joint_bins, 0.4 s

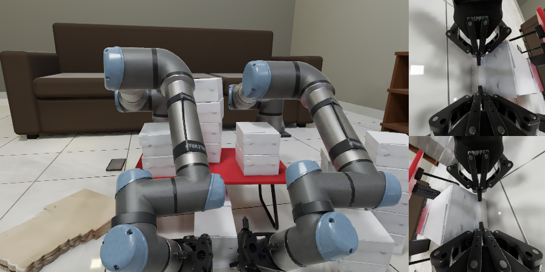R joints -83 -161 -57 -88 125 -80, 655 -148 58, -54 51 -67, 75 -6 -66, 0. L joints -95 -165 -45 -97 62 89, 661 -65 60, -57 -43 -70, -79 6 61, 1. Camera 1203 -216 569, -95 12 -28, 12 99 1

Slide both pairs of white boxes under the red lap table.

129 133 114 130 129 129 0 128 139 103 142 128 128 1
